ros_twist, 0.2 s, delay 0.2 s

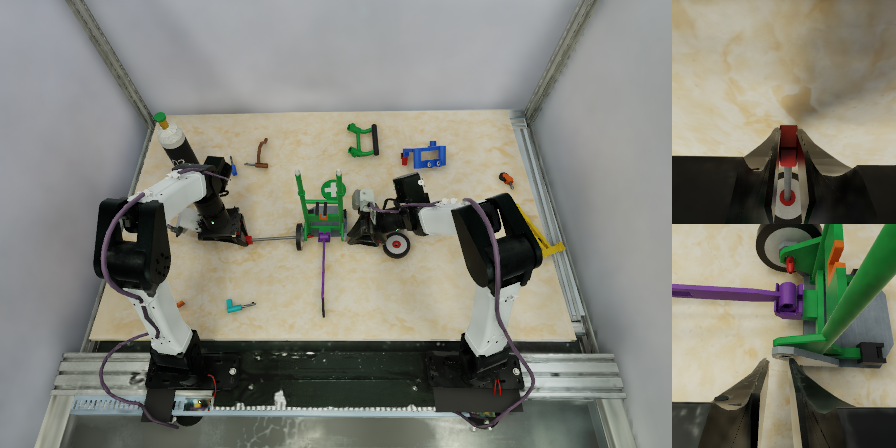R 314 -46 45, -3 93 -36, 100 3 0, 15. L 315 231 29, -9 -1 -100, 100 4 -9, 14. Camera -158 -46 946, 49 4 -87, 1 -100 -4

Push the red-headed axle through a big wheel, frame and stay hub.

right_twist: {linear: {x: 0.000, y: 0.000, z: 0.000}, angular: {x: 0.00, y: 0.00, z: 0.00}}
right_gripper: {position: 0.015}
left_twist: {linear: {x: 0.001, y: -0.028, z: 0.000}, angular: {x: 0.00, y: 0.03, z: 0.00}}
left_gripper: {position: 0.000}
